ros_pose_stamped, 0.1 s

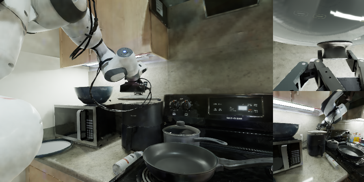R 796 174 313, 80 28 -53, -32 95 3, 47. Camera -26 -313 318, 85 52 0, 52 -85 -3
pose: {position: {x: 0.7962, y: 0.1744, z: 0.3133}, orientation: {x: -0.133, y: 0.864, z: 0.089, w: 0.478}}
gripper: {position: 0.0467}

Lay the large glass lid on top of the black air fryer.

pose: {position: {x: 0.8437, y: 0.1881, z: 0.3174}, orientation: {x: -0.116, y: 0.859, z: 0.065, w: 0.495}}
gripper: {position: 0.0073}
